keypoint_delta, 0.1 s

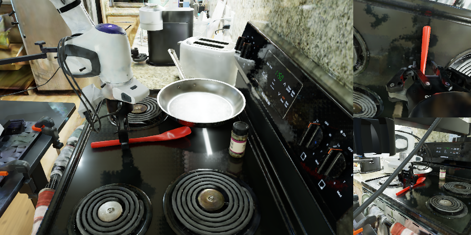R -157 509 632, 0 100 0, -20 0 98, 50. Camera 521, 0 55 83, 100 -1 0

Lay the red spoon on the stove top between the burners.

R500500500492500538508500460
